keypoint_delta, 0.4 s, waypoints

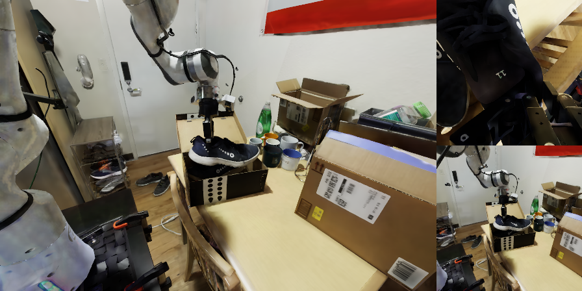R -24 312 569, 5 87 -50, -10 -49 -87, 14. Camera 539, 2 48 88, 100 -3 0

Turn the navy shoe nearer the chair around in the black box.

R492588492502492488505505511
